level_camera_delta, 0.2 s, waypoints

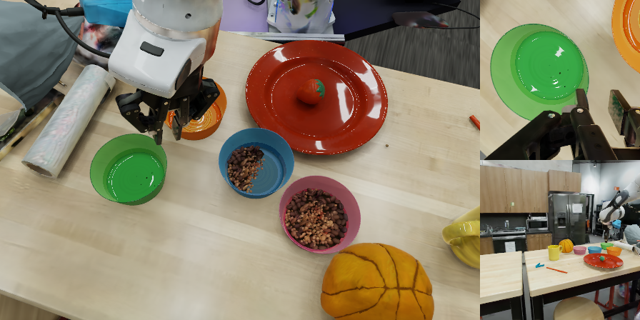R -107 443 269, -23 97 -10, 87 25 42, 26. Camera 540, 0 89 45, 100 0 0

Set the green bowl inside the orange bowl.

R495514499500500500500
